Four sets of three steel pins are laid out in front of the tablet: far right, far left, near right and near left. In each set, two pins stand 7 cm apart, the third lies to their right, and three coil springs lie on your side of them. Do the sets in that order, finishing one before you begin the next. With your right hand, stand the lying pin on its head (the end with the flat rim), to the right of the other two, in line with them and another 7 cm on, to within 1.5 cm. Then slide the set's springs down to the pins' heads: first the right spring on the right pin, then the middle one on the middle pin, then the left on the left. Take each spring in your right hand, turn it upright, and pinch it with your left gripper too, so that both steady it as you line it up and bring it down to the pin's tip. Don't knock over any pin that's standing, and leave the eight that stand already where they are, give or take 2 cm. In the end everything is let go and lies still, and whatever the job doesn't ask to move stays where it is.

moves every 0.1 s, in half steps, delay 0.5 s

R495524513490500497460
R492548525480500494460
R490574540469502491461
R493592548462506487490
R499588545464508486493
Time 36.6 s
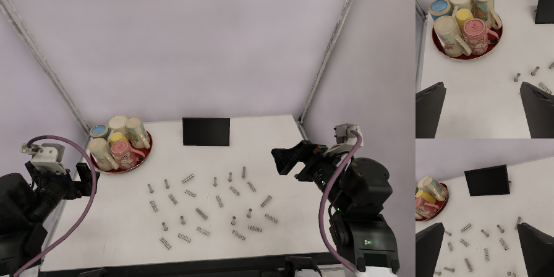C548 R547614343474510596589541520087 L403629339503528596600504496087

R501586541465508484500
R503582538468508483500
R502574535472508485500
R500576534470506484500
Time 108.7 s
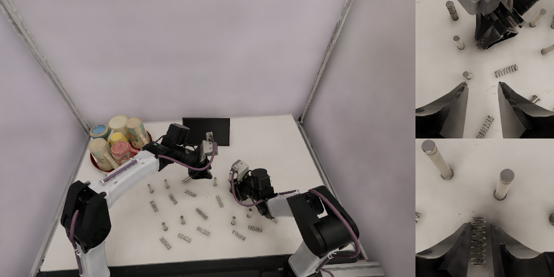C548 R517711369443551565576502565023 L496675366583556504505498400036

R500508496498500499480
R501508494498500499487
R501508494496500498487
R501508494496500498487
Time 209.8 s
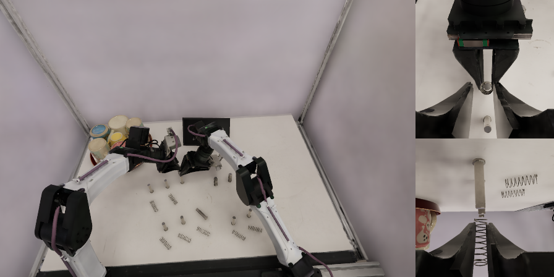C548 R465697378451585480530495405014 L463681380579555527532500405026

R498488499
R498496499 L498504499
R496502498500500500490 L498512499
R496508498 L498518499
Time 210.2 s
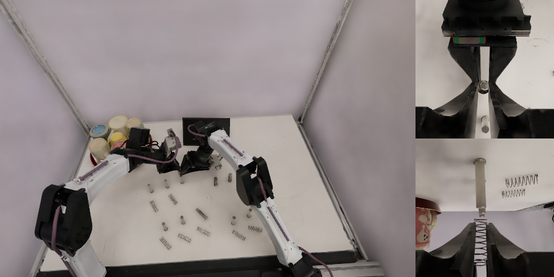C548 R465696378450585480530495405014 L464682379579555526532499405015

R496508498 L497516501502498501500
R496512498 L496520500
R496514498 L496522500503498499500
R494510499 L496518500
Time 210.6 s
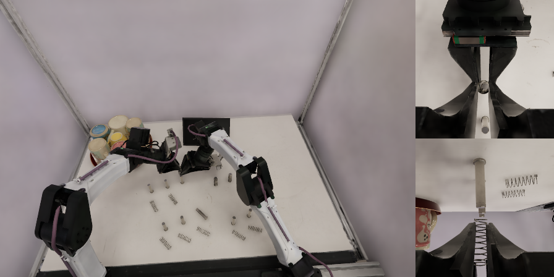C548 R465696378451585481530496405014 L464682379580555526531499405015

R494504499 L496514500
R493498501 L495506502
R494498499 L494506499
R494498499 L494506499
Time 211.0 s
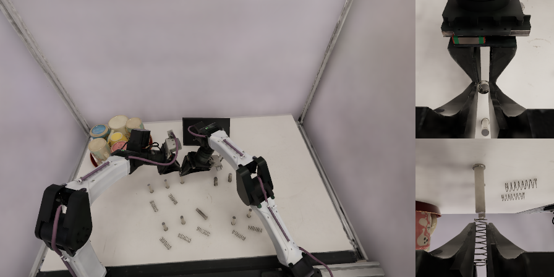C548 R466698378451585480530495405014 L464684379580554526531500405015

R492498498 L494506499
R494498499 L494506499
R496498500 L495506497
L496506498
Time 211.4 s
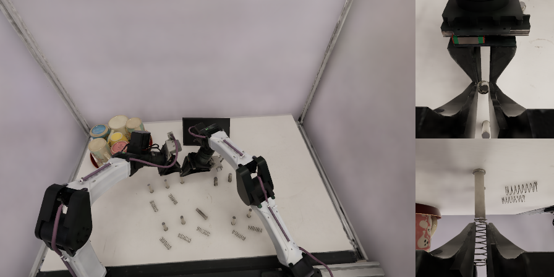C548 R466699378451585481530495405014 L464685379581553527531501405015

L497504496
L497504496
L497504496
L496504498
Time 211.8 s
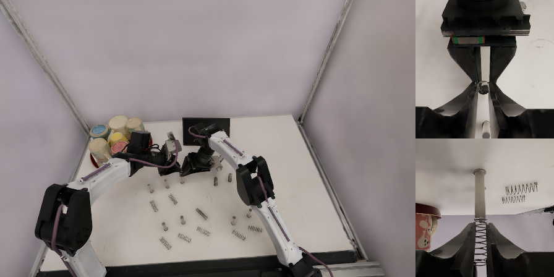C548 R466699378451585481530496405014 L464685379581553527531502405015

L496504498
L496504498
L497504496
L497504496
L497504496
L497504496
L497504496
L499504497
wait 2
R496498498 L498500499
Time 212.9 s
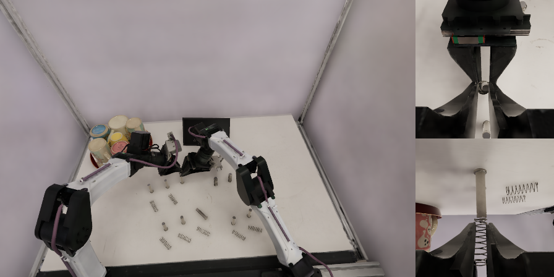C548 R466699378451585481530496405014 L464685379580553528531502405015

R495496497 L496500498497500501500
R495496497 L496498498
R496496498
R497496501
R499496502
R499496502
R499496502 L500496500
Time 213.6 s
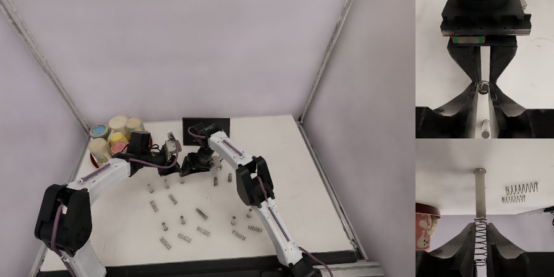C548 R465699378451585481530496405014 L464685379580553528532501405015

R497496501 L500496500
R497496501 L500496500
R497496501 L502494501
L502496501
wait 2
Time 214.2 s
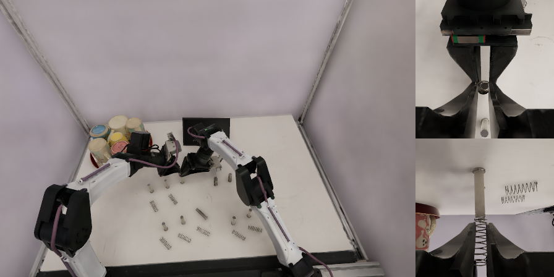C548 R465699378451585481531496405014 L464686379580554527532501405015

hold
L502500501
R500502500 L502500501500500500500
R500504500 L502504501
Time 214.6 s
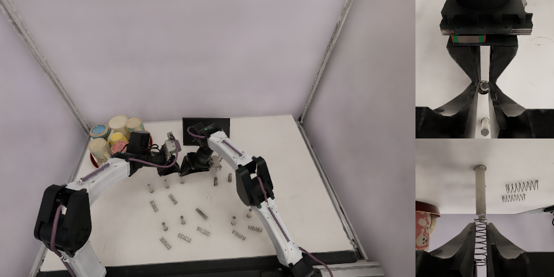C548 R465698378451585481531496405014 L463685379580554528532501405015

R501508498 L502506501
R501510498 L502508501497500501500
R501512498 L502512501
R503516499499500497490 L502514501
R503518499 L502516501
R503518499 L502516501
R503518499 L502516501
R503518499 L502516501
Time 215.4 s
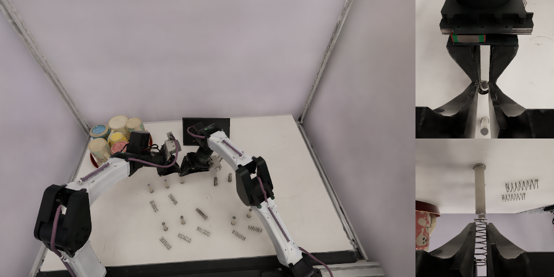C548 R465698378451585481531496405014 L463685379579554527532500405015

R503518499 L502516501
R504518500 L502516501
R504518502 L502516501
R504514502 L501514498
R502508501 L500508500
R502506501 L500506500
R502506501 L500504500
R502506501 L500504500
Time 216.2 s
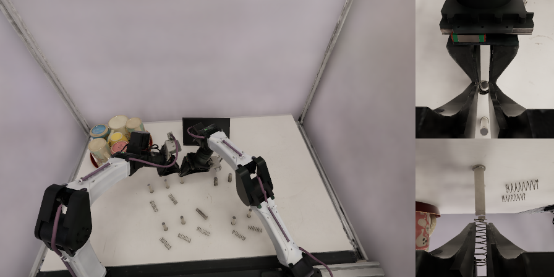C548 R465699378451585481530496405014 L463686379579555527532499405015

R502506501 L500504500
R502506501
R503506499
R503506499
R503506499
R503504499
R503504499
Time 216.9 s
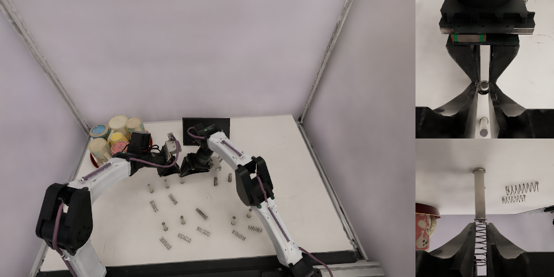C548 R465700378451585481530496405014 L463687379579555527532499405015

R501504498
hold
hold
hold
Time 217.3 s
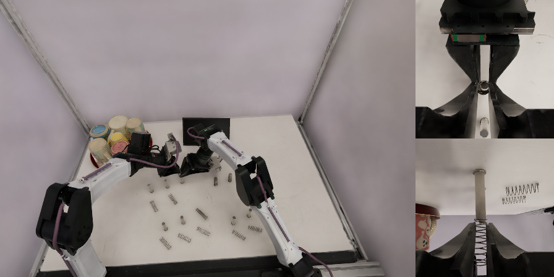C548 R465700378451585481530496405014 L463688379579555527532499405015

hold
hold
R500502500 L502500501
L502502501
R500504500 L500504500
R502504501 L500504500
R502504501 L500504500
R500504500
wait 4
R500506500 L500504500
R500508500 L500508500497500501500
R500508500 L500508500497500501507
R500504500 L500506500497500501507
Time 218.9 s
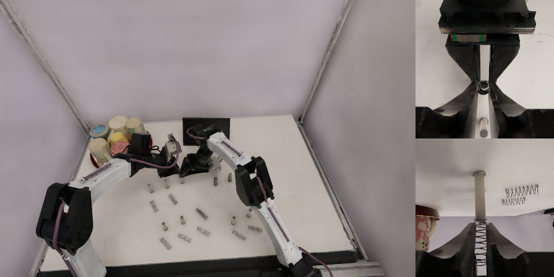C548 R465700378452586481530496405014 L463688379579555527533499405015

L500500500500500500505
R503504499 L505476507507502495500
R504506500 L509464509511504492500
R504506500 L511462510511504492500
